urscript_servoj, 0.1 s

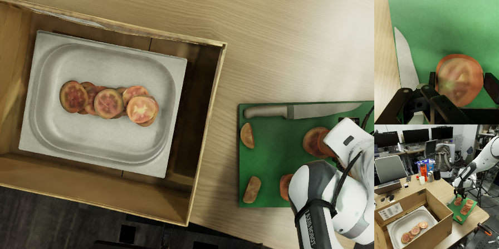R joints -35 34 11 -120 -6 152 -120, 524 -207 59, -1 7 -100, -99 -16 -1, 62. Camera 670 83 1256, -13 4 -99, 15 -99 -6
servoj([-0.6035, 0.5966, 0.1939, -2.0987, -0.1093, 2.6562, -2.0862])
rq_move(65)

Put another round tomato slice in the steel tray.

servoj([-0.6135, 0.5929, 0.2084, -2.1013, -0.0910, 2.6419, -2.0941])
rq_move(64)
